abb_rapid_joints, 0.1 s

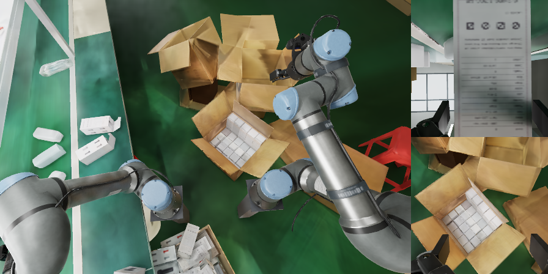R joints -72 -54 -111 -77 81 14, 372 -311 423, 48 -1 -88, 1 -100 2, 88. L joints 45 -122 -97 -112 30 -26, -68 831 124, 92 30 -24, -31 95 0, 88. Camera -179 44 1029, 46 -2 -89, -9 -100 -2
T_ROB_R: MoveAbsJ [-71.8,-53.6,-111.3,-77.5,81.3,14.2], vmax, fine, tool0;
T_ROB_R: g_MoveTo 87.5;
T_ROB_L: MoveAbsJ [45.0,-122.5,-97.4,-111.9,30.3,-25.8], vmax, fine, tool0;
T_ROB_L: g_MoveTo 87.6;

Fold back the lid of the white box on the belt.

T_ROB_L: MoveAbsJ [47.6,-121.2,-96.7,-113.3,32.1,-26.0], vmax, fine, tool0;
